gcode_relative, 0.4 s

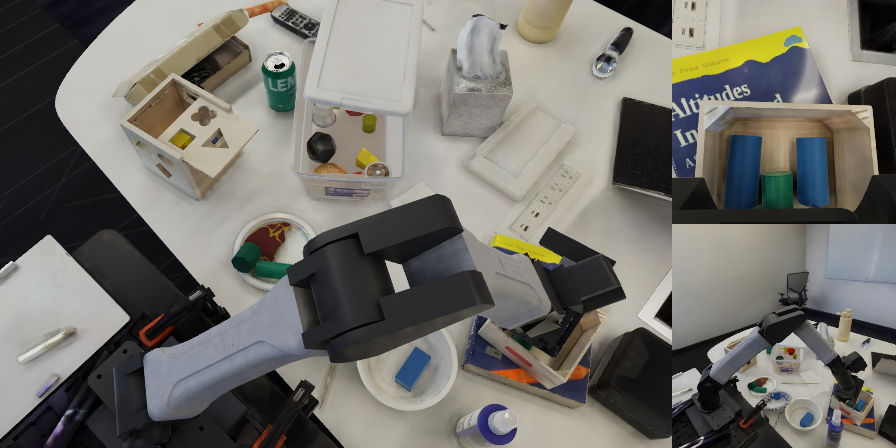R 425 -308 83, 47 -21 -86, -3 -98 22, 40. Camera 77 -204 836, 35 29 -89, 65 -76 1

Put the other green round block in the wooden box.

G91 G1 X4.1 Y1.7 Z16.8 A-0.8 B-0.9 C0.2 S35.0
